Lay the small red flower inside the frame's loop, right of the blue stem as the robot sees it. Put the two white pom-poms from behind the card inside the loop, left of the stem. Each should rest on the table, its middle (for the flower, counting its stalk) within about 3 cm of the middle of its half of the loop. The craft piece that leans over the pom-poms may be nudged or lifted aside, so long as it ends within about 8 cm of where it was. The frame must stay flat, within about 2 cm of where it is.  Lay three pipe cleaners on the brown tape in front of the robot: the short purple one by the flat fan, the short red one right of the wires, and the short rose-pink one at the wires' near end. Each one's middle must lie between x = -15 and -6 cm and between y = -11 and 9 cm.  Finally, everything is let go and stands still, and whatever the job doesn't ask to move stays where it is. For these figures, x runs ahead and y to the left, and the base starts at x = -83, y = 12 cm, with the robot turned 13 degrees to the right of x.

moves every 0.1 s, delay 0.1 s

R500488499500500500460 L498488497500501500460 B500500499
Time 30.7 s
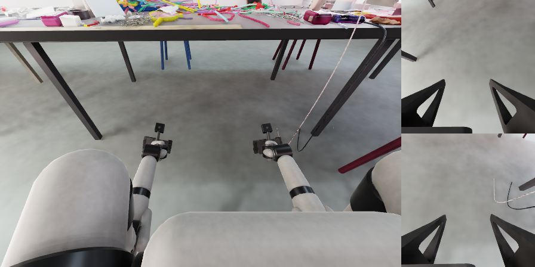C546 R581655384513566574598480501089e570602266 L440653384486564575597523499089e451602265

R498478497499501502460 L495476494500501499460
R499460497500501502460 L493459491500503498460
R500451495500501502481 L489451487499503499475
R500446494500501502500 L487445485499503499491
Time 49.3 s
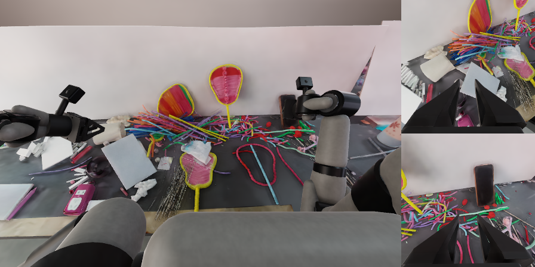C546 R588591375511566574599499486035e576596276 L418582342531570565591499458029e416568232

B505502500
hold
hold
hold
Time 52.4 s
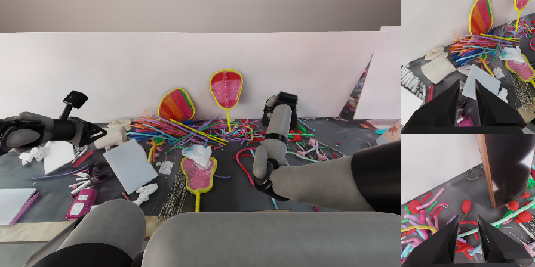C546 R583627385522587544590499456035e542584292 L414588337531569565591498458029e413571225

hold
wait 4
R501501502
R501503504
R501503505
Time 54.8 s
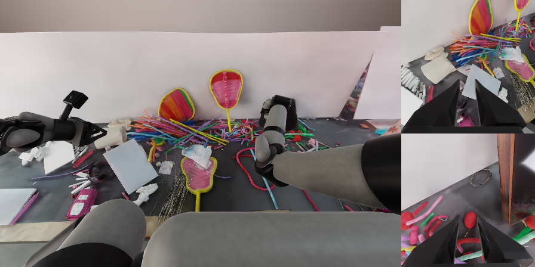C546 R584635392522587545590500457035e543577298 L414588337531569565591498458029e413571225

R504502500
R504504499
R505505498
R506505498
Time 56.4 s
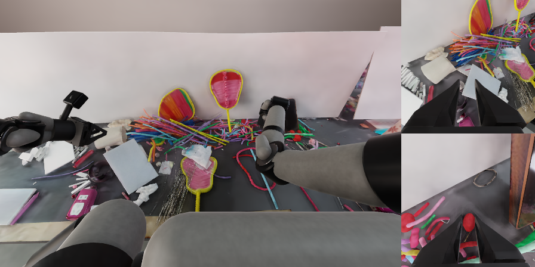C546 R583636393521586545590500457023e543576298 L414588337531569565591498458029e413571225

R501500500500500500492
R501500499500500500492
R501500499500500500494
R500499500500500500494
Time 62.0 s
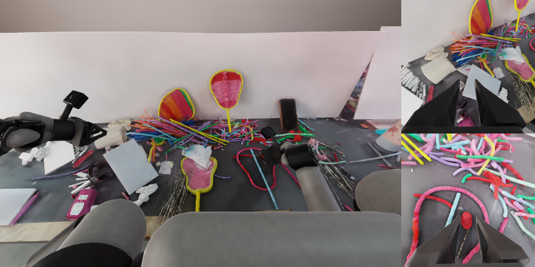C546 R563634346478583552591498541031e578605241 L414588337531569565591498458030e413571225

hold
hold
hold
hold
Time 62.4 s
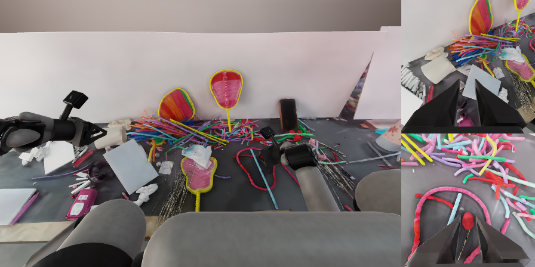C546 R562634346478582552591499542031e578605241 L414588337531569565591498458030e413571225

hold
R500489495
R501479491499498500500
R495467495500490499500
R490461500500484498500 L500497499
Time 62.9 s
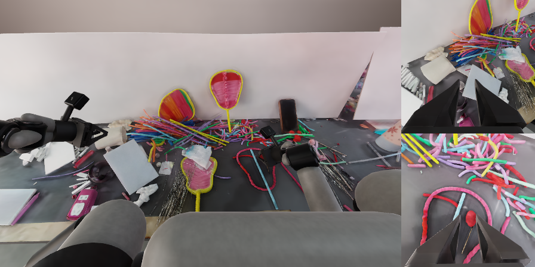C546 R562632346475583550590500545031e581604244 L416589339531569565591498458030e414571227

R479461503501482498500 L500494500
R472466503501482498500 L500496501
R475479500500487500500 L500502500
R479486499500486499500 L500505499
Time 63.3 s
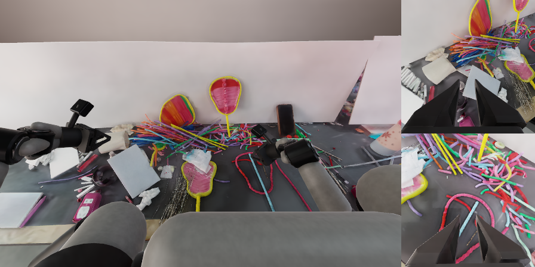C545 R553634347465584543577500563031e588604249 L415599340531569565591499458030e415578227

R474490498501482498500 L500506500
R466493496500480498500 L500505500
R468495497500482498500 L500502500
R480496499500488499500
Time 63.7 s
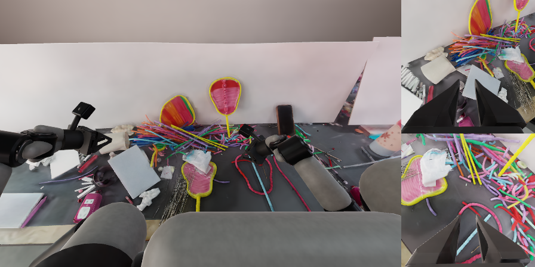C545 R540632345457584533560500580031e593600254 L415602340531570565591498458030e415578226

R480496500501489499500
R473498497500486498500
R474497497500487499500e506486520
R479495501501488498500
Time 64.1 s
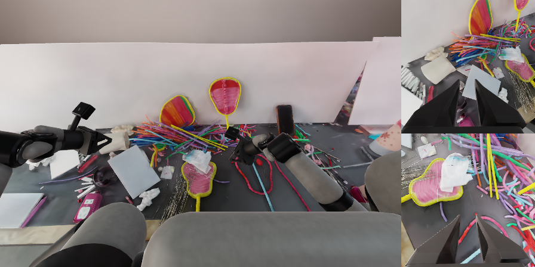C545 R528633343451584523544501590031e594597260 L415602340531569565591498458030e415578226

R475497500501486497500
R474497498501487498500
R476495502502492499495
R470494502502493500495
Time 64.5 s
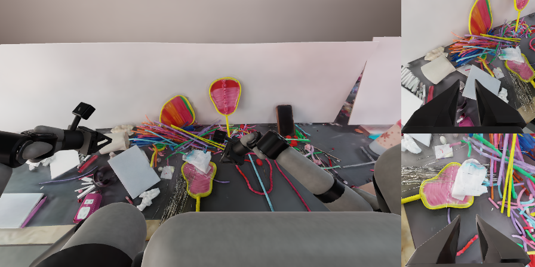C545 R518633341450585514528501596030e594593267 L415602340531569565591498458030e415578226

R464495498501493501500
R466494500503496501500
R466494501504498501500
R463495499503498501500e481501516
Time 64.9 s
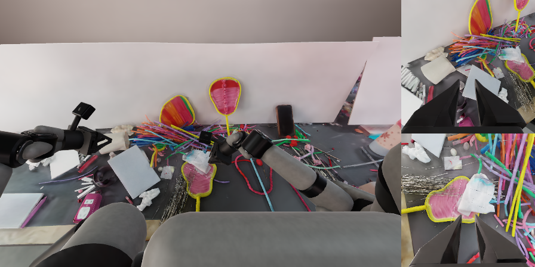C545 R504633339447584511519499598026e588594273 L415602340531569565591498458030e415578226

R478496502e489498513
R478494502502500501500
R472496501502500501500
R462497496502499501500
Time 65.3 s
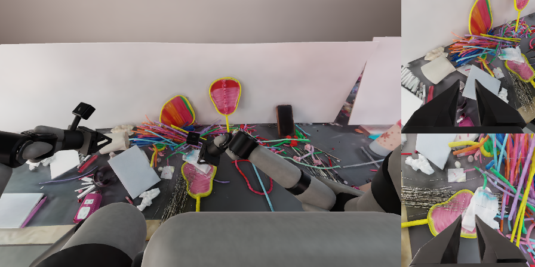C545 R493633338446583511518498598026e582595277 L415602340531569565591498458030e415578226

R475495501
R477495503503500501500
R472498502503499501500
R463500497502498501500
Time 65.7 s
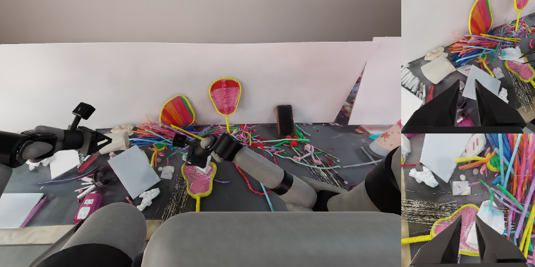C545 R481633337445583512516496599026e574597279 L415602340531569565591498458030e415578226

R475497499
R477501503
R475507504502500501500
R473508501
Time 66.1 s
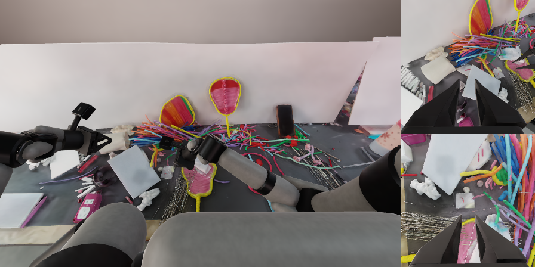C545 R470635336444582512515495599026e565598281 L415602340531569565591498458030e415578226

R479503499
R485505502
R489507504
R491508502
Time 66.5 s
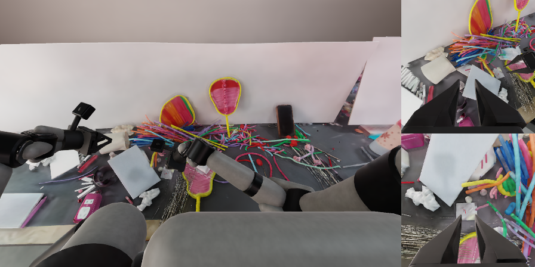C545 R463638336443581512514495599026e558599281 L415602340531569565591498458030e415578226

R493506502
R493504502
R494504502
R494504502
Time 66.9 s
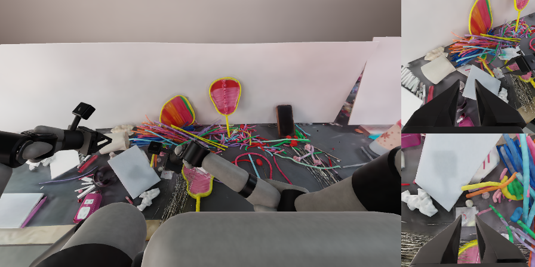C545 R460641336443581512514495599026e555600281 L415602340531569565591498458030e415578226

R495504502
R496503502
R498501502
R499499502
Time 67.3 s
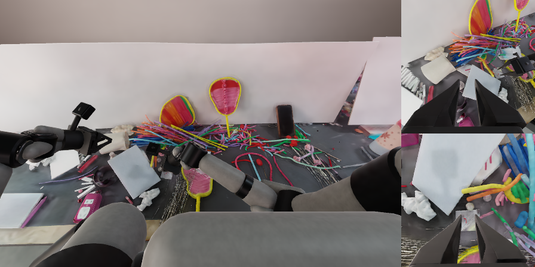C545 R458643336443581512514495599026e554600281 L415602340531569565591498458030e415578226

R500499502
R501499502
R501500502
R501499502
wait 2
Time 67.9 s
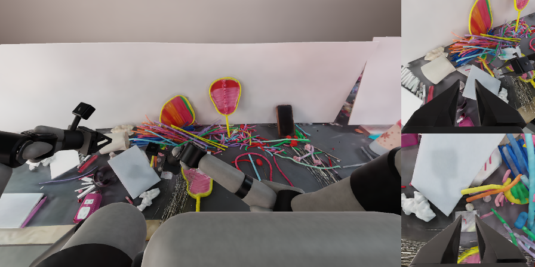C545 R457643336443581512514495599026e553600281 L415602340531569565591498458030e415578226

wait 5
R499501502501499500500
R497504502501497500500
R496505502
R496503502500498500500
R494501503501497501500
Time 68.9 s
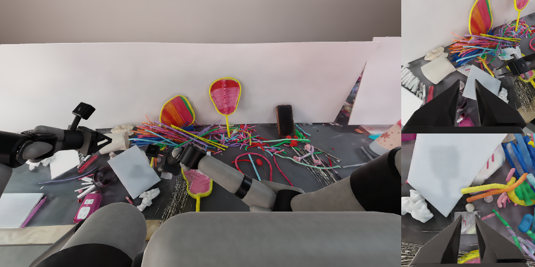C545 R457645336443581512512494599026e553600281 L415602340531569565591498458030e415578226

R495501503
R496503503
R495503503500498500500
R495502502
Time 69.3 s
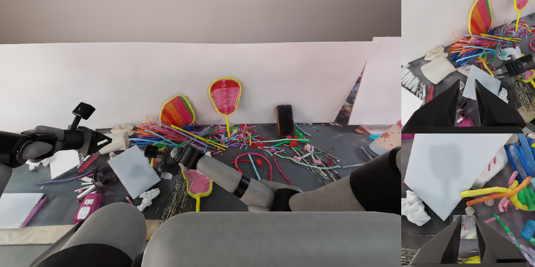C545 R455646337443581511509493599026e552599281 L415602340531569565591498458030e415578226

R496502502
R495502502
R495502502
R495503502
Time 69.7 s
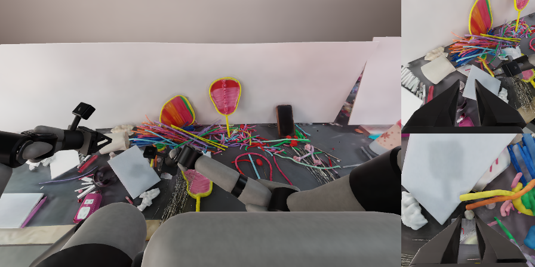C545 R453648338443581510508493599026e550599282 L415602340531569565591498458030e415578226

R495504502
R496504501
R498503500
R499503501
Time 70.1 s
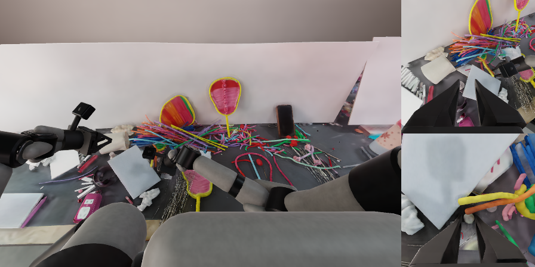C545 R452650338443581510508493599026e549599282 L415602340531569565591498458030e415578226

R500504501
R500505500
R501506500
R501508499
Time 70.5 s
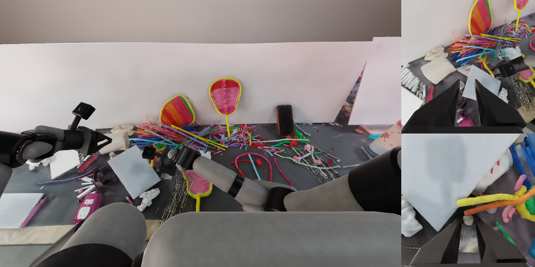C545 R452650338442581511508492599026e548599282 L415602340531569565591498458030e415578226

R500500500500500500500
R500500500
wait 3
R501500499
R500499500500500500495
R500499500500500500495
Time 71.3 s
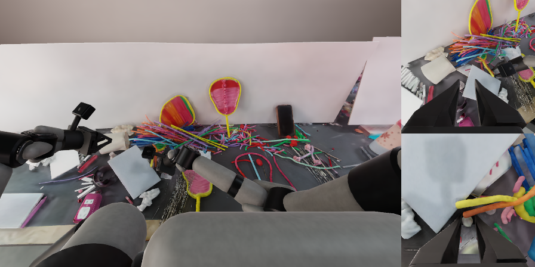C545 R451650339442580511508492599025e548599282 L415602340531569565591498458030e415578226

R500499500500500500492
R500499500500500500492
R500499500500500500492
R500499500500500500494
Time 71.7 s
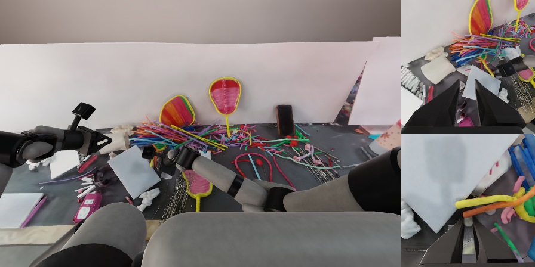C545 R451650339442580511508492599014e548599282 L415602340531569565591498458030e415578226

R500499500500500500495
R500499500500500500495
R500499500500500500495
R500499500500500500495
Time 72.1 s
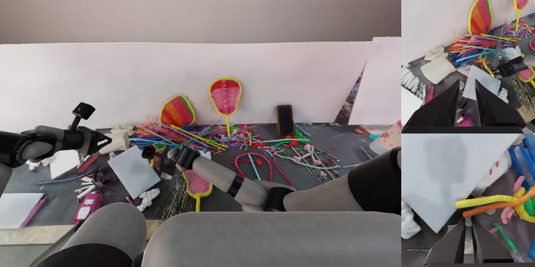C545 R451650339442580511508492599010e548599282 L415602340531569565591498458030e415578226

R505493499500500500506
R510486498
R515479497
R519478496
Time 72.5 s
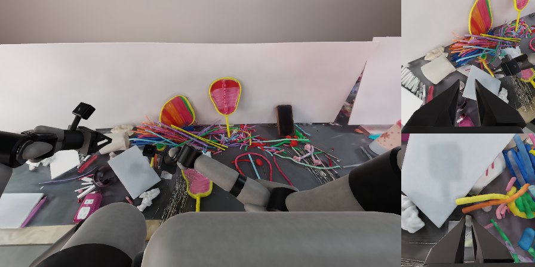C545 R453646339441580512509491599010e551599282 L415602340531569565591498458030e415578226

R528475495499500498500
R536473495498500496500
R540482497498501495500
R540493499499501494500
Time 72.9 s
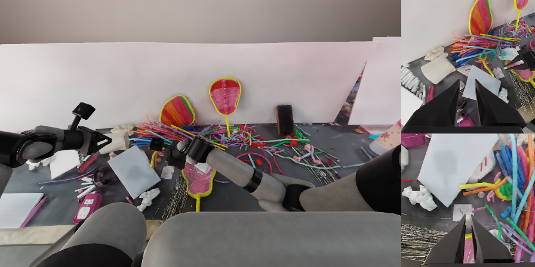C545 R464635338443582512509492599010e560597283 L415602340531569565591498458030e415578226

R541501498497501494500
R528502499498501496500
R526499502499501497500
R532499500498501496500
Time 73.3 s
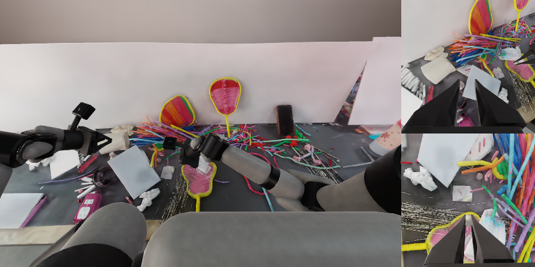C545 R477635337449585511509493599010e570594284 L415602340531569565591498458030e415578226

R541499501498502495500
R529501502499502496500
R526501500498501497500
R531499499498501497500
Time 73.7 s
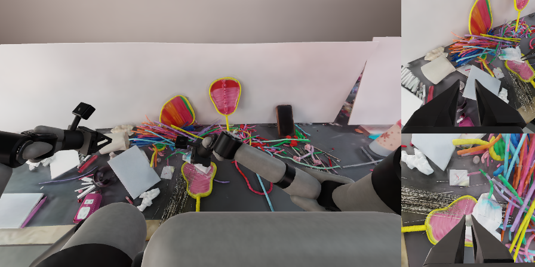C545 R488635338453588510511494599010e578591283 L415602340531569565591498458030e415578226

R540498502499501495500
R528501501499501496500
R526500499498501497500
R531499499498501497500
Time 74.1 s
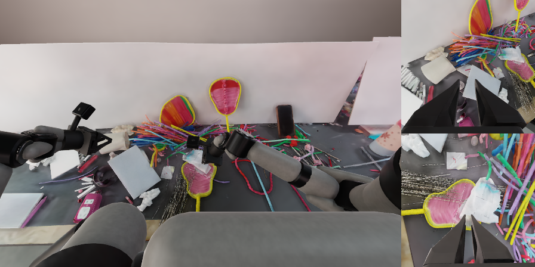C545 R500635338458590509512495599010e586588281 L415602340531569565591498458030e415578226

R541499501498501495500
R528501500498501496500e518484498
R525499500499500497500
R530497502499501497500
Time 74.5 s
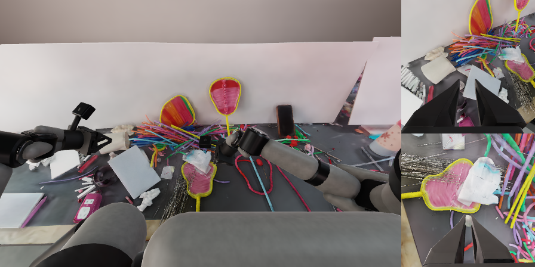C545 R512635338462592507514498599010e593583280 L415602340531569565591498458030e415578226

R541499501499502495500
R527500500499501497500
R524502497498500497500
R529504498497500497500
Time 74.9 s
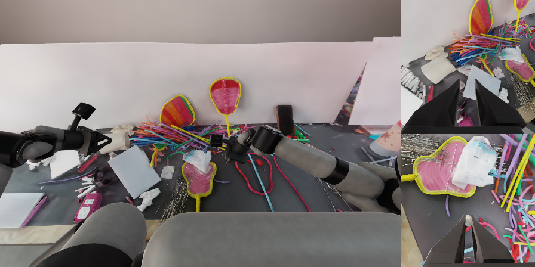C545 R524635339467594508515497599010e600578277 L415602340531569565591498458030e415578226

R539506499497501495500
R526505498498501497500e513484496
R520512496498501498500e510488495
R522516499
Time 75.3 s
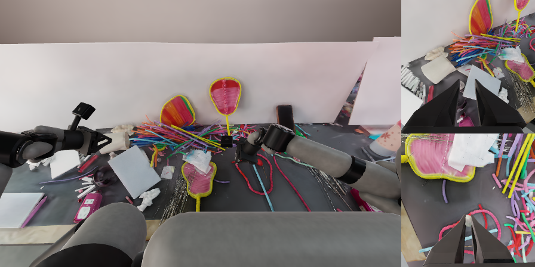C545 R534637339470595505516499599010e605574275 L415602340531569565591498458030e415578226

R528518501499501497500
R520514498
R511513498
R508513499
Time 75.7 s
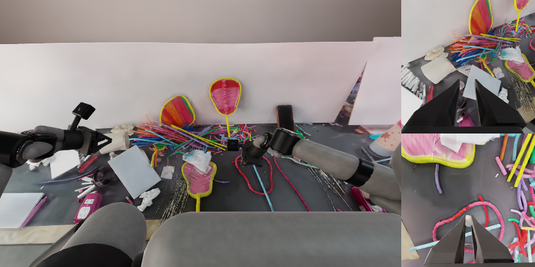C545 R541642339473596505516499599010e607572272 L415602340531569565591498458030e415578226

R509514499
R507512498
R506509500
R506508500
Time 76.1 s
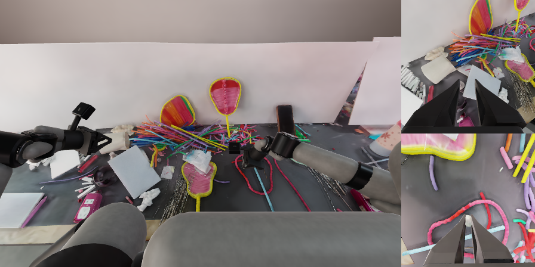C545 R543646339473596505516500599010e607574271 L415602340531569565591498458030e415578226

R506508500
R506508500
R505507499
R504505499500501500516
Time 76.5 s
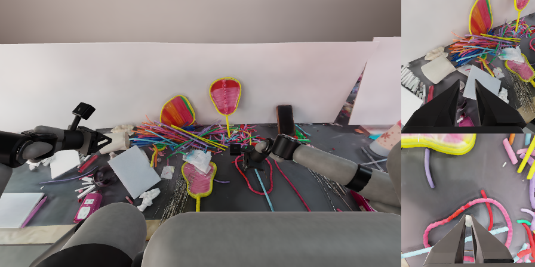C545 R544649339473596505516500599010e607574271 L415602340531569565591498458030e415578226

R503502500500501500516
R503501500500500499511e501495502
R502501500
R502500500
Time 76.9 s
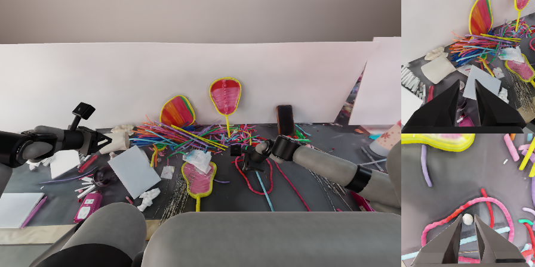C545 R545650339473596505516499599025e607575270 L415602340531569565591498458030e415578226

R502499501
hold
hold
hold
hold
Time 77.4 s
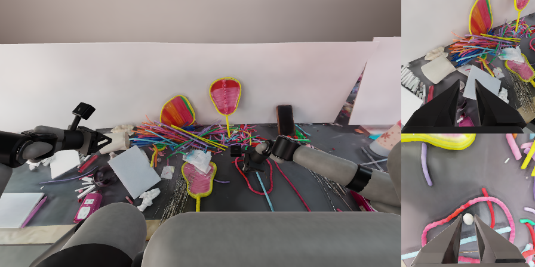C545 R545650339473596505516500599025e607574271 L415602340531569565591498458030e415578226

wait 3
R501487500500501501500
R501475499
R487460502504502505500
R474453504507504508500
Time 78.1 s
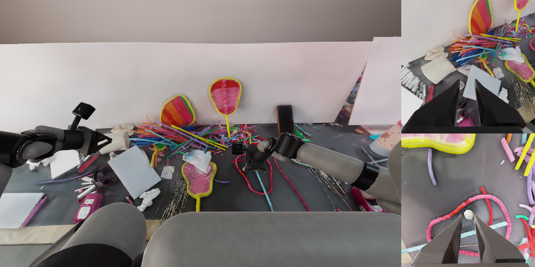C545 R545644339472596506517499598025e609572270 L415602340531569565591498458030e415578226

R464467500507505509500
R462486495504504508500
R459495494503504509500e487518504
R468493495502502507500e491509505
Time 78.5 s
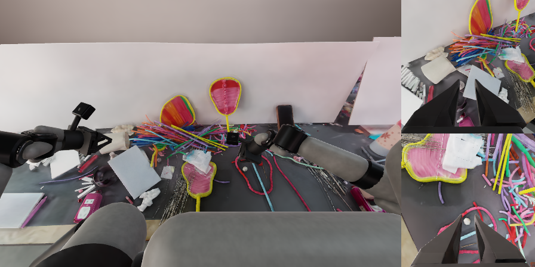C545 R534633340463592517525492597025e608574270 L415602340531569565591498458030e415578226

R469494497503502506500
R466494501505503506500
R455495498505503508500
R466498494502502506500
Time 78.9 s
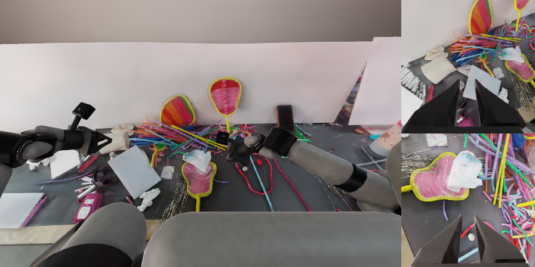C545 R522632340457587523529489595025e603580272 L415602340531569565591498458030e415578226

R469497497503502506500e485513504
R466498499504503506500e482515504
R457499495503503508500
R469497498502502506500
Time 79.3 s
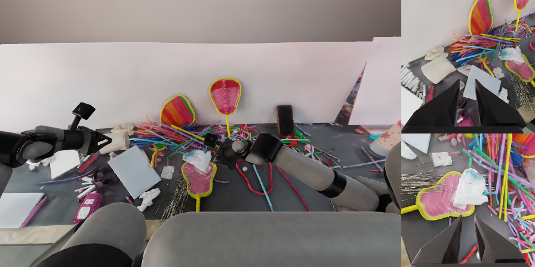C545 R509631339451582529533487593025e597586272 L415602340531569565591498458030e415578226

R471499497502502505500
R467499499504504505500
R457499496504504508500
R468498496502502506500e480512500
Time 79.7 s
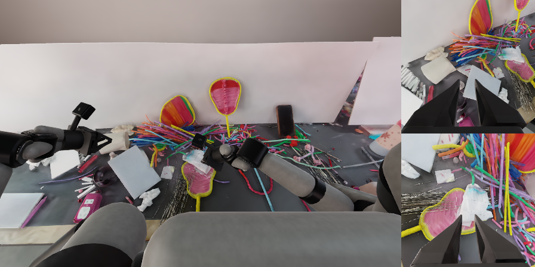C545 R497631339447577535538485591025e588594272 L415602340531569565591498458030e415578226

R471498498502502505500e481510501
R466496500504503506500
R457495499505503508500
R469498496502502506500
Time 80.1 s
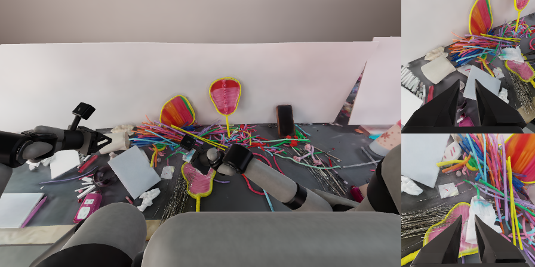C545 R485632338443572541543484589025e580599271 L415602340531569565591498458030e415578226

R471501500502503506500
R466502505504504507500
R459504504504504508500
R471501500503502506500
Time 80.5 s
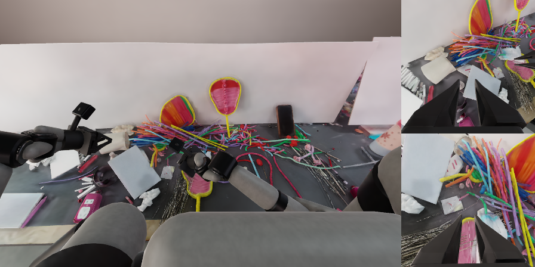C545 R474634339440565546548483586025e570604269 L415602340531569565591498458030e415578226

R474503505501501503500
R474508510
R472508510
R479500507
